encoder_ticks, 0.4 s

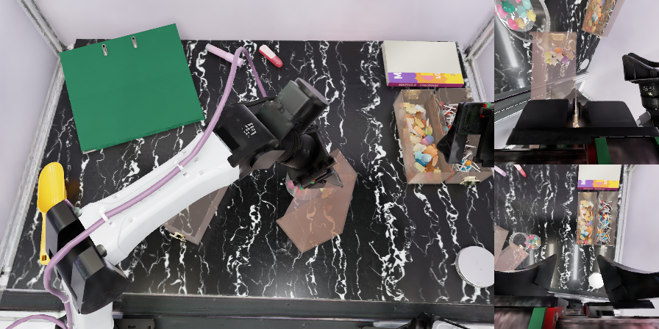R joints -18 76 75 -46 -18 -13, 334 -366 245, 71 9 -70, 6 -100 -7, 87. L joints -51 114 110 -49 16 -75, 263 -131 234, 16 -62 -76, 27 -72 64, 2. Camera 7 1 850, 41 3 -91, 3 -100 -2
1843,2912,2897,1520,1845,1903,87,1472,3340,3301,1486,2231,1198,2

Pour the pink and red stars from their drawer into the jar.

1843,2912,2897,1520,1845,1903,87,1466,3347,3330,1512,2254,1169,0
